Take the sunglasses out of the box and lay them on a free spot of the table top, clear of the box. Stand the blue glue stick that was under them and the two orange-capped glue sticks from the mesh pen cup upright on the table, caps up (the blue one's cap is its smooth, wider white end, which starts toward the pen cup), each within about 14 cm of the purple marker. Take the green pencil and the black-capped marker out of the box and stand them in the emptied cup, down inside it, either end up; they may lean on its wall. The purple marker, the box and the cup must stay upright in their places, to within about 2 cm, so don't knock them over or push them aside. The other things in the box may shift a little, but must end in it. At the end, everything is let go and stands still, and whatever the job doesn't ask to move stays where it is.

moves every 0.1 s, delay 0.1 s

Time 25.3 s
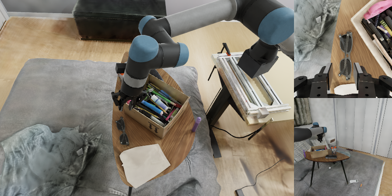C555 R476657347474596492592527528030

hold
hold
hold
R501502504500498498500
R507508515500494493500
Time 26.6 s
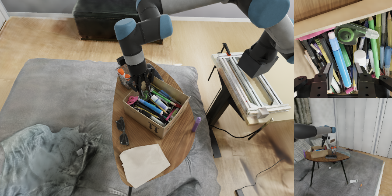C555 R497666374526594476578494562030

R510498508496497496500
R503500502
hold
hold
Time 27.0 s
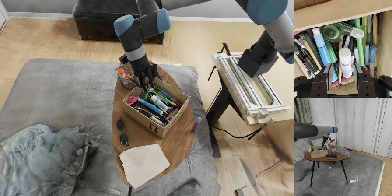C555 R501665377533590472575493566030

hold
R502504499
R504509498500498500500
R505513497
R505513497500497500500
R505514496500497500500
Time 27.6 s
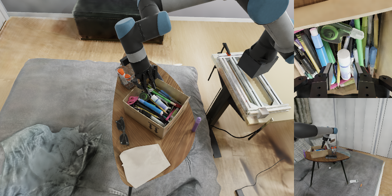C555 R502668377533590473574493567030

R505514496500496500500
R506516496500497500500
R506518496501497499500
R506518496
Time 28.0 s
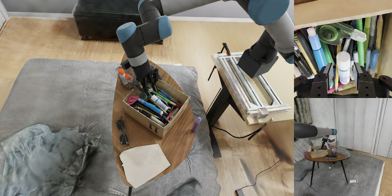C555 R504672376533590474572494569030

R505516496501497499500
R504514496
R504512497
R503511497
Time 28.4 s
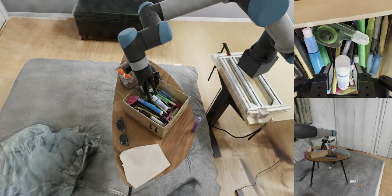C555 R505676375534591475570493571030

R503511498
R502507497
R502506498
R502505498
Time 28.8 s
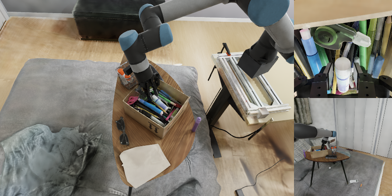C555 R506677375534591475570493571030

R501505499
R501505499500499500470
R501503499500499500470
R500502499500500500470
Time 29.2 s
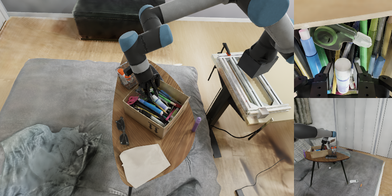C555 R506678374535590475569493572025

R500501500500500500480
R500495500500500500480
R500489500500500500480
R500483500
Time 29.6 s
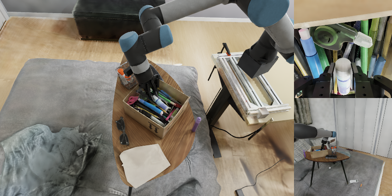C555 R506678374535590476569493572020

R499481500
R499479500501499503490
R498479500502498505490
R498479500505497510490
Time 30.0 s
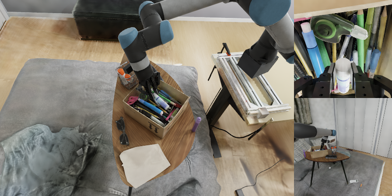C555 R506673374535591476569492572020

R498480501506496513490
R499480501508495516490
R498479501508495516490
R499479500509495517490
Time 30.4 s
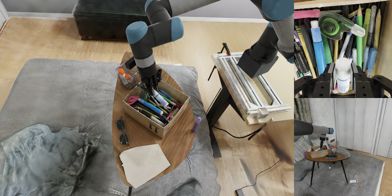C555 R506668375521597486566497575020

R498479500509495517490
R499479500509494517490
R499479501509495516490
R499480501509495516490
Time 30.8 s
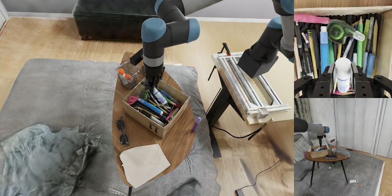C555 R505662375501600498561501579020

R499480501509495516490
R499481500508495515490
R500482501507496513490
R500488500504497508490
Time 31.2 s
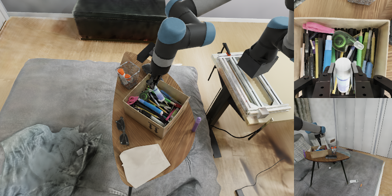C555 R505656375483598508556503583020

R500492501501499503490
R500496500
R500496500
R500496500
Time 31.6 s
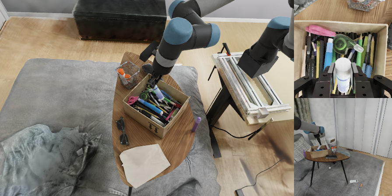C555 R505655375479597510554503584020

R500496500
R500496500
R500498500
hold
